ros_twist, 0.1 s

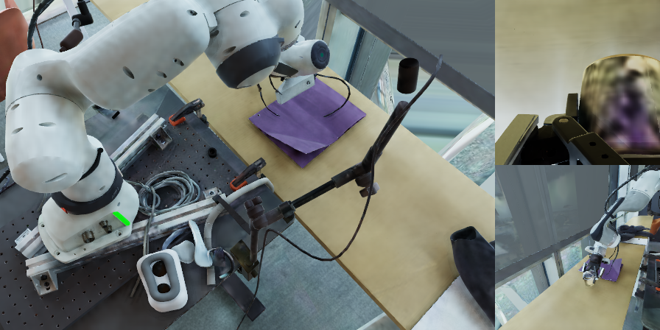R 605 205 55, -1 71 -71, -100 0 2, 65. Camera 15 -503 990, 32 41 -86, 79 -62 0

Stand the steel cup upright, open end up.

twist: {linear: {x: 0.000, y: -0.002, z: -0.031}, angular: {x: 0.00, y: 0.00, z: 0.00}}
gripper: {position: 0.025}
